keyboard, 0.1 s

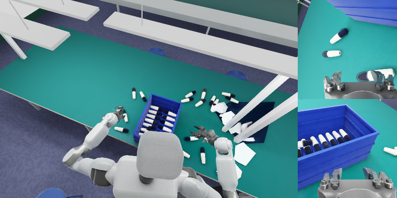R 381 1169 492, -38 68 63, 77 -15 62, 52. L -194 1278 703, 25 71 66, 17 64 -75, 74. Camera 1444, 2 83 55, 100 -3 0

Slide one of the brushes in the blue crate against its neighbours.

R> a7 w6 k1 q1 l1 x9 L> f3 w2 k1 e3 j3 x2
